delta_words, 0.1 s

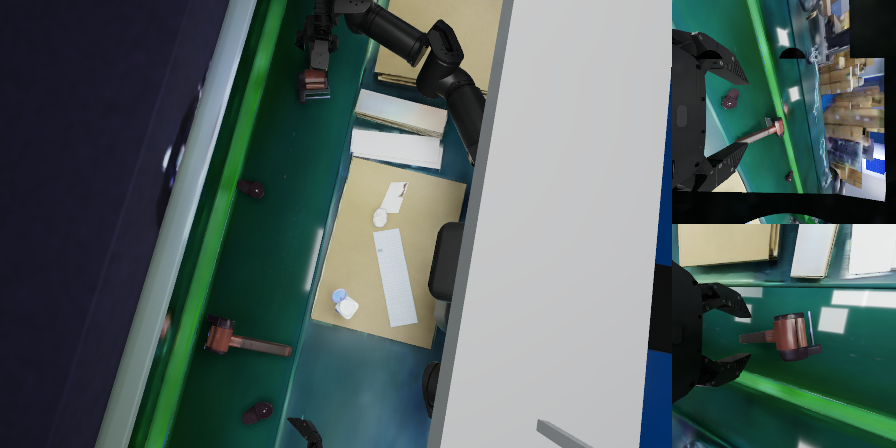R -63 1181 780, -9 96 25, -99 -11 7, 73. L -152 1066 -325, -66 59 46, 56 -1 83, 108. Camera 1308, 0 98 18, 100 0 0

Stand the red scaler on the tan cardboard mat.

R down 2 away 3 tipaway 1 ccw 1 close 1
